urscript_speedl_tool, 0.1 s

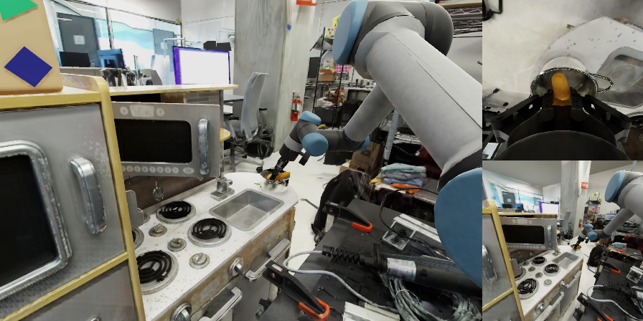R 156 418 945, -38 91 19, -42 2 -91, 32. Camera 473, 1 35 94, 100 -3 0

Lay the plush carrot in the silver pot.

speedl(in_tool([0.000, 0.000, 0.000, 0.00, 0.00, 0.00]), a=5)
rq_move(240)
